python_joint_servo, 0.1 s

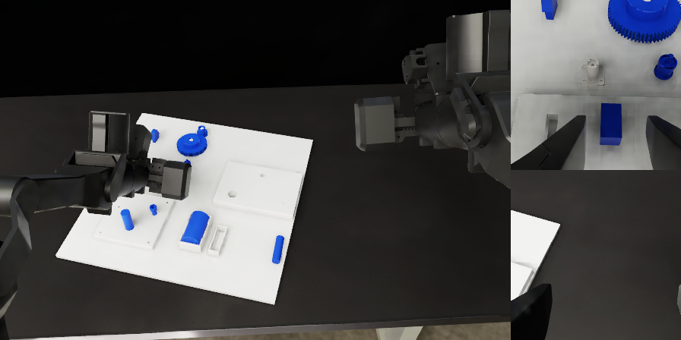R joints -1 70 74 -44 0 -2, 356 -255 284, 77 -1 -64, 0 -100 2, 58. L joints -11 112 66 5 4 4, 501 138 62, 72 -22 -65, -29 -96 0, 28. Camera -120 -10 716, 68 -5 -73, -8 -100 -1
right.servo_j([-0.015, 1.228, 1.294, -0.760, -0.001, -0.028])
right.gripper.move(0.058)
left.servo_j([-0.192, 1.962, 1.150, 0.096, 0.078, 0.062])
left.gripper.move(0.028)

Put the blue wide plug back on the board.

right.gripper.move(0.059)
left.servo_j([-0.191, 1.974, 1.161, 0.092, 0.080, 0.071])
left.gripper.move(0.029)
